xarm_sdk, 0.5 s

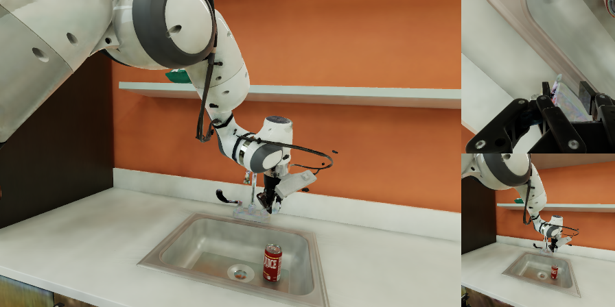R 701 -309 203, 41 -1 -91, -68 66 -31, 39. Camera -83 -357 516, 95 27 -16, 28 -96 5
arm.set_servo_cartesian([700.9, -309.3, 203.0, -161.3, 15.3, -129.0])
arm.set_gripper_position(374)

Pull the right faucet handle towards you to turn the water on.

arm.set_servo_cartesian([686.9, -282.7, 205.1, -162.1, 15.9, -130.4])
arm.set_gripper_position(372)
